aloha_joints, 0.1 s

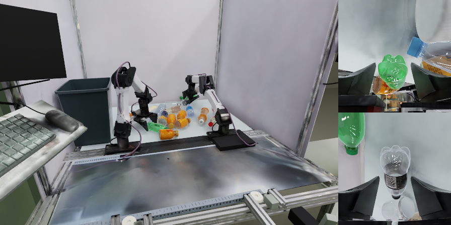R joints 3 155 146 -53 7 74, 617 -261 51, 48 -10 -87, -84 -33 -43, 76. L joints -31 99 56 -46 5 -73, 208 124 29, -4 -8 -100, 66 -75 4, 85. Camera -994 251 608, 91 -19 -37, -22 -98 -2
[-0.550, 1.736, 0.977, -0.810, 0.082, -1.266, 0.99, 0.053, 2.702, 2.544, -0.920, 0.124, 1.289, 0.87]

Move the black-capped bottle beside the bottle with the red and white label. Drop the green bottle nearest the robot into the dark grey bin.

[-0.550, 1.740, 0.979, -0.786, 0.080, -1.265, 0.99, 0.059, 2.765, 2.600, -0.910, 0.131, 1.289, 0.87]
